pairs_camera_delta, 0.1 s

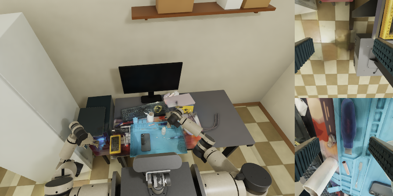R 165 210 1328, -19 37 91, 7 93 -37, 67. L -415 374 1132, 7 66 74, 99 -10 0, 76. Camera 1206, -3 -66 -75

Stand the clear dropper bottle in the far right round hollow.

R: position x=+0 y=-9 z=-10 rotation rx=+0.1 ry=+0.0 rz=+0.1 grip=+1
